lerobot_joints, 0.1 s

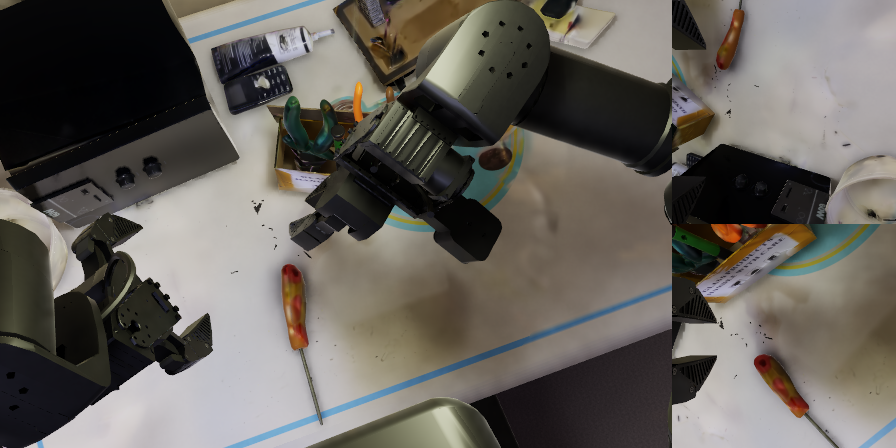R joints -49 -44 51 -112 40 -71 75, 353 -67 133, 19 34 -92, -63 77 15, 31. L joints -98 47 -89 -134 -53 -72 -52, 333 95 195, 34 -26 -90, 92 27 27, 108. Camera 144 -16 970, 22 -9 -97, -37 -93 0
{"right_j1.pos": -49.2, "right_j2.pos": -44.4, "right_j3.pos": 51.0, "right_j4.pos": -111.7, "right_j5.pos": 40.5, "right_j6.pos": -71.2, "right_j7.pos": 74.8, "right_grip.pos": 29, "left_j1.pos": -98.4, "left_j2.pos": 46.8, "left_j3.pos": -89.1, "left_j4.pos": -134.1, "left_j5.pos": -52.7, "left_j6.pos": -71.8, "left_j7.pos": -52.5, "left_grip.pos": 100}

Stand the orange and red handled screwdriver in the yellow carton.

{"right_j1.pos": -58.8, "right_j2.pos": -37.3, "right_j3.pos": 60.5, "right_j4.pos": -94.8, "right_j5.pos": 28.6, "right_j6.pos": -76.2, "right_j7.pos": 73.8, "right_grip.pos": 46, "left_j1.pos": -98.4, "left_j2.pos": 46.8, "left_j3.pos": -89.1, "left_j4.pos": -134.1, "left_j5.pos": -52.7, "left_j6.pos": -71.8, "left_j7.pos": -52.5, "left_grip.pos": 100}
